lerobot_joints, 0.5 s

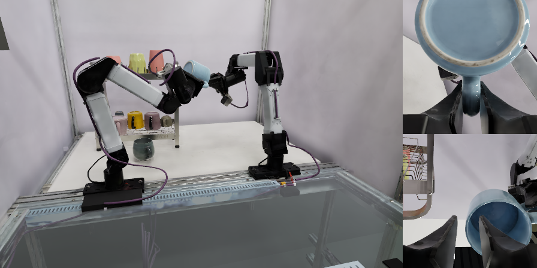R joints 7 106 103 -85 -71 83, 320 -97 328, -9 94 -32, -98 -15 -16, 27. L joints -79 77 42 59 -57 -38, 201 -39 345, 92 -33 23, -36 -43 83, 16. Camera -824 188 469, 92 -22 -31, -23 -97 0
{"right_j1.pos": 6.5, "right_j2.pos": 106.2, "right_j3.pos": 103.0, "right_j4.pos": -85.1, "right_j5.pos": -70.8, "right_j6.pos": 82.8, "right_grip.pos": 30, "left_j1.pos": -79.0, "left_j2.pos": 77.3, "left_j3.pos": 42.4, "left_j4.pos": 59.1, "left_j5.pos": -57.0, "left_j6.pos": -38.0, "left_grip.pos": 17}

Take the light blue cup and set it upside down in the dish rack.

{"right_j1.pos": 8.3, "right_j2.pos": 97.8, "right_j3.pos": 92.0, "right_j4.pos": -82.2, "right_j5.pos": -62.1, "right_j6.pos": 61.2, "right_grip.pos": 31, "left_j1.pos": -78.2, "left_j2.pos": 65.9, "left_j3.pos": 37.9, "left_j4.pos": 50.8, "left_j5.pos": -51.6, "left_j6.pos": -38.0, "left_grip.pos": 0}
